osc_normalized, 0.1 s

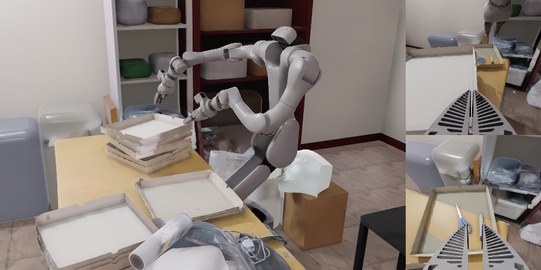R 396 -779 215, 23 -57 -79, -93 -37 0, 30. L 336 -407 194, 38 -74 -55, -90 -43 -5, 4. Camera 1007 1685 919, -33 -88 -34, -94 35 0

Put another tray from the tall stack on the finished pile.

[0.000, 0.000, 0.000, 0.000, 0.000, 0.000, 0.49, 0.000, -0.003, 0.009, 0.000, 0.000, 0.000, 1.00]
